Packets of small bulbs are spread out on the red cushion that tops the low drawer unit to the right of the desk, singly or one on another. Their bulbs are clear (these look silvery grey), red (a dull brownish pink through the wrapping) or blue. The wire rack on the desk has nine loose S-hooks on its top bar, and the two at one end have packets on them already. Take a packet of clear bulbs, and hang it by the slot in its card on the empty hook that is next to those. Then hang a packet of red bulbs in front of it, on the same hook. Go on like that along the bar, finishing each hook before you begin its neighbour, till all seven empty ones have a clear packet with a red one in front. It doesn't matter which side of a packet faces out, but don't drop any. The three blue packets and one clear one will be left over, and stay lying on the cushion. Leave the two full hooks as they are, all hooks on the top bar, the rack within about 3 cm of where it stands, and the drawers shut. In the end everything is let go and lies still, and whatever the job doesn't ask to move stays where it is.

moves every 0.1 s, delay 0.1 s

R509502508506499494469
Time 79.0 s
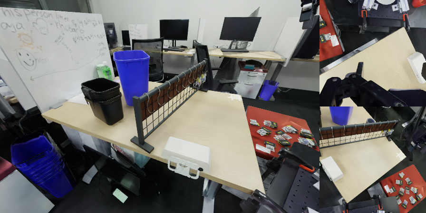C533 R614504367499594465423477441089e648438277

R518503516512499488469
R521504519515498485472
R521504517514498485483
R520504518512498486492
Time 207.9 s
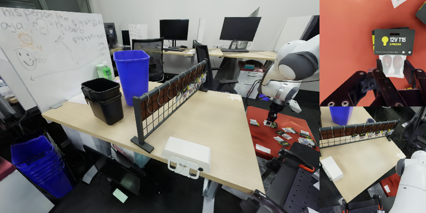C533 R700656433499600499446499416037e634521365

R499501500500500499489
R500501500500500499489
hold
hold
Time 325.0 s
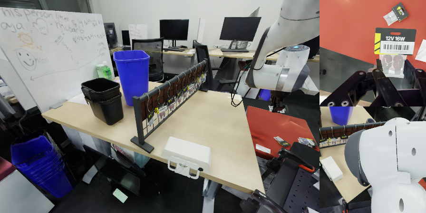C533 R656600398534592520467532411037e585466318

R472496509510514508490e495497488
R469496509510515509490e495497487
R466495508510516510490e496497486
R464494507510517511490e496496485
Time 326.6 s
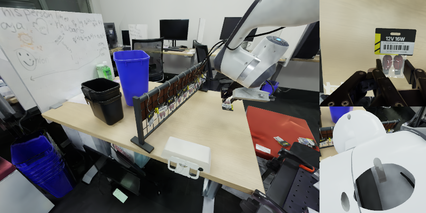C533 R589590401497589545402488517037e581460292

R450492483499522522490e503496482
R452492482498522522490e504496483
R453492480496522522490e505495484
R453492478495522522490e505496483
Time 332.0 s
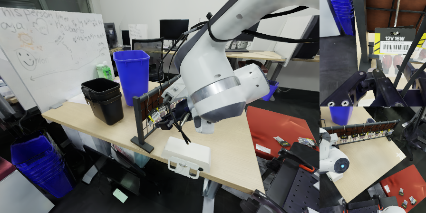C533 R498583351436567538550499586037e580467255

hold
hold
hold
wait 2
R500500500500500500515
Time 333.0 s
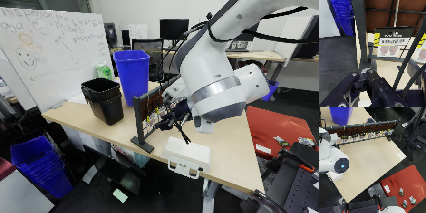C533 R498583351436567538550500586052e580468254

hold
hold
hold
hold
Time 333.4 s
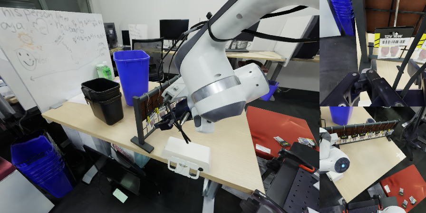C533 R498583351436567537550500587052e580467255

hold
hold
R506493495501500500506
R513487491501500500506
R523477483
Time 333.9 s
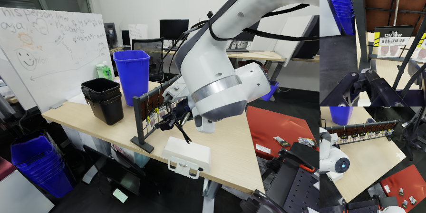C533 R500582350436567538550499587056e582465255

R529473479
R530472479e542476486
R528474480e541482484
R515485488
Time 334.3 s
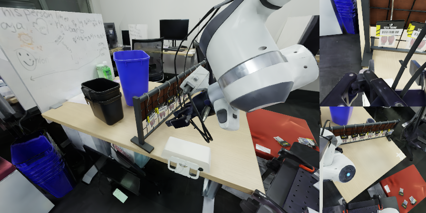C533 R510572342436567538550499587058e595456252

R505495495
R498499504
R499498503
R499499498
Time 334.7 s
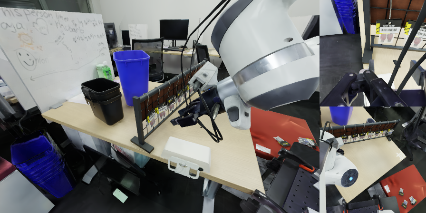C533 R513570340436567538550499587058e600454249

hold
hold
hold
hold
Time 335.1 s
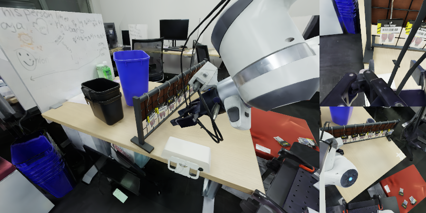C533 R513569340436567538550499587058e600454249

hold
hold
hold
hold
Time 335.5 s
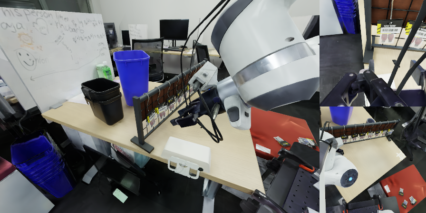C533 R513569340436567538550499587058e600454249

hold
hold
hold
hold
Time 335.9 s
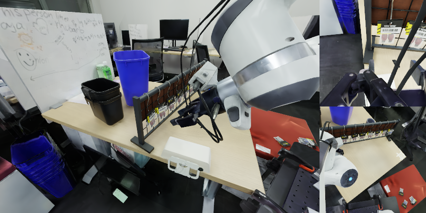C533 R513569340436567538550499587058e600454249

hold
hold
hold
hold
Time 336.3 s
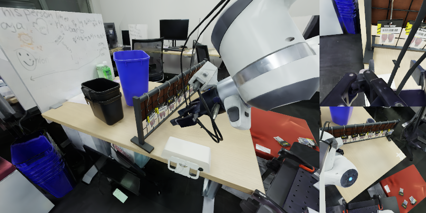C533 R513569340436567538550499587058e600454249

done
